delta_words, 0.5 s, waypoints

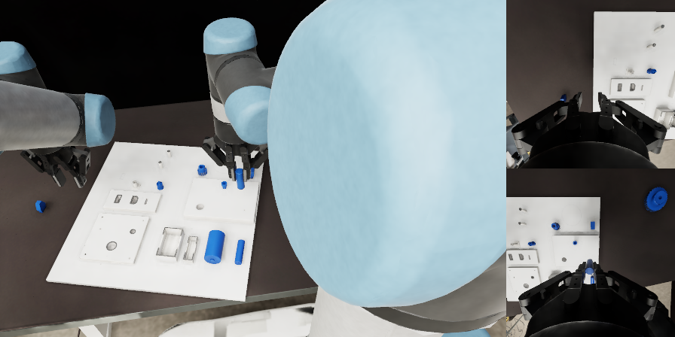R -40 583 528, 0 100 0, 99 0 -12, 15. L -400 628 557, 0 100 0, 99 0 -11, 35. Camera 708, -2 74 68, 100 2 0

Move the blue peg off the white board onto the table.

R right 163 down 12 away 8 tipaway 0 close 15 L right 154 down 13 away 29 tipaway 0 close 1
